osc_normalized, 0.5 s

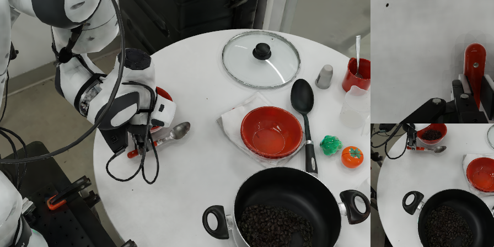R 387 120 43, -4 2 -100, 13 99 2, 15. Camera 68 -480 1072, 36 46 -81, 79 -62 0

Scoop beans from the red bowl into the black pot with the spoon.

[0.146, 0.362, 0.364, 0.254, 0.357, -0.321, 1.00]
